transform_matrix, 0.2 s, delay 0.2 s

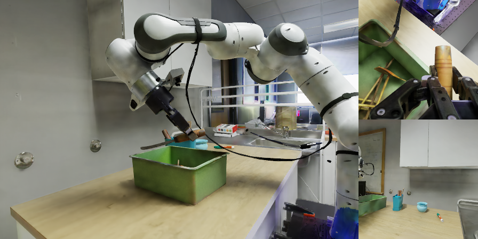R 400 279 205, -53 -36 -76, -64 77 8, 24. Camera 75 786 292, 59 -81 -6, -81 -59 -4
matrix: -0.555 -0.637 -0.535 0.400 -0.529 0.767 -0.364 0.279 0.642 0.081 -0.763 0.205; gripper: 0.024

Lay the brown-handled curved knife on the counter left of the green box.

matrix: -0.643 -0.570 -0.512 0.404 -0.480 0.821 -0.310 0.353 0.597 0.046 -0.801 0.167; gripper: 0.000
